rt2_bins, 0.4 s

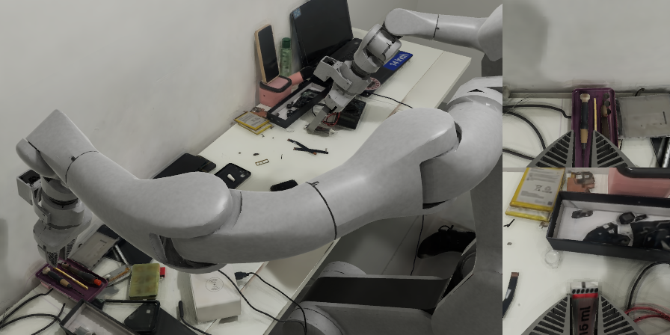R 498 -412 21, 46 2 -89, 3 -100 -1, 26. L 648 400 111, 38 0 -93, -1 -100 0, 16. Camera -79 780 926, 43 -64 -63, -83 -55 -1

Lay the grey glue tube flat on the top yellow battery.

0 128 128 153 128 128 128 219 128 128 128 128 128 128 217
